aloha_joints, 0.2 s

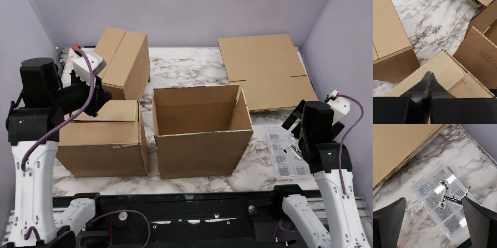R joints 1 36 47 -47 30 28, 201 -368 219, 71 -48 -52, -61 -78 -11, 84. L joints 1 57 79 -53 38 19, 246 219 346, 69 -59 -42, -65 -76 0, 0. Camera -193 53 933, 50 -6 -86, -5 -100 4
[0.013, 0.991, 1.387, -0.933, 0.656, 0.338, 0.00, 0.020, 0.625, 0.828, -0.829, 0.526, 0.481, 0.94]

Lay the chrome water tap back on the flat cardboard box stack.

[0.013, 0.991, 1.387, -0.933, 0.656, 0.338, 0.00, 0.025, 0.739, 0.766, -0.847, 0.743, 0.694, 0.96]
